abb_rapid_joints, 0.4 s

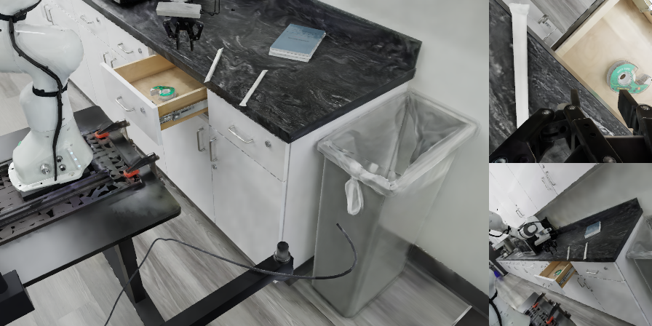R joints 50 19 -27 -124 15 137 -37, 515 221 82, -2 2 -100, -76 65 2, 44. Camera -127 -1060 762, 43 63 -65, 82 -57 0
MoveAbsJ [49.9,19.2,-27.2,-123.5,15.2,137.4,-37.5], vmax, fine, tool0;
g_MoveTo 43.7;

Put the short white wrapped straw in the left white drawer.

MoveAbsJ [40.9,33.7,-25.1,-108.9,19.9,136.4,-42.1], vmax, fine, tool0;
g_MoveTo 44.2;
